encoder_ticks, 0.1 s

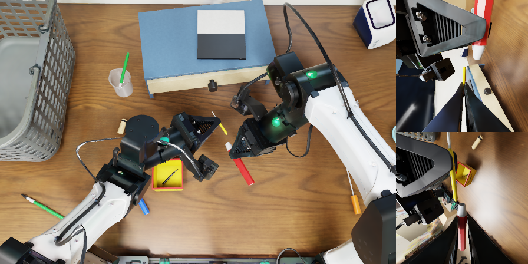R joints 18 99 81 -78 -45 -11, 237 -42 191, -30 63 -72, 36 -62 -70, 14. L joints -26 76 30 30 32 99, 302 7 203, 51 -83 -24, -11 21 -97, 4. Camera 33 39 898, 33 0 -94, 0 -100 0
2255,3173,2975,1157,1541,1922,14,1749,2911,2386,2393,2410,3175,4

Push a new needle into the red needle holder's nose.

2255,3177,2981,1154,1534,1925,0,1747,2931,2382,2387,2418,3180,0
